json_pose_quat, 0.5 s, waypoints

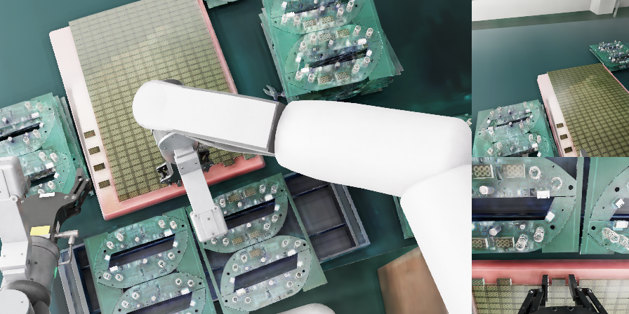R 460 20 39, -1 0 -100, -5 100 0, 26. L 468 209 171, 81 -13 -58, -16 -99 0, 70. Camera 172 19 992, 30 -9 -95, -28 -96 0
{"right": {"position": [0.460, 0.020, 0.039], "rotation": [0.004, 0.024, -1.000, -0.002], "gripper": 0.026}, "left": {"position": [0.468, 0.209, 0.171], "rotation": [0.039, 0.885, -0.071, 0.458], "gripper": 0.070}}

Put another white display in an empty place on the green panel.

{"right": {"position": [0.460, 0.019, 0.035], "rotation": [0.000, 0.027, -1.000, -0.007], "gripper": 0.027}}
